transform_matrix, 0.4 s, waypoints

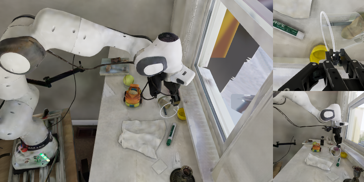R 653 -115 92, 20 -6 -98, 24 97 -1, 24. Camera 300 -603 742, 22 67 -71, 95 -32 0
matrix: -0.950 0.240 0.198 0.653 0.232 0.971 -0.060 -0.115 -0.207 -0.011 -0.978 0.092; gripper: 0.024

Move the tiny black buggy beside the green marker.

matrix: -0.955 0.240 0.176 0.646 0.235 0.971 -0.054 -0.136 -0.183 -0.010 -0.983 0.122; gripper: 0.000
